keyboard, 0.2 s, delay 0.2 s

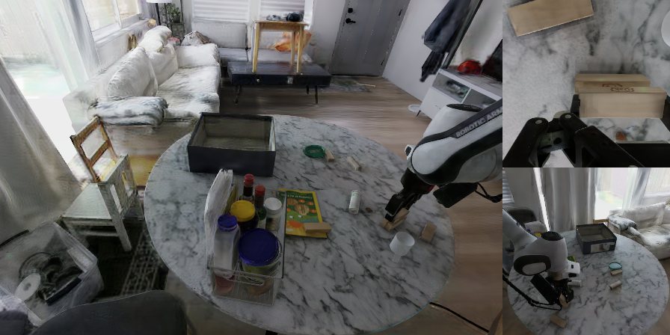R 468 540 503, -1 100 0, -85 -1 -52, 75. Camera 583, 3 61 79, 100 -6 0

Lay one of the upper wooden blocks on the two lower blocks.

> f1 w1 x13
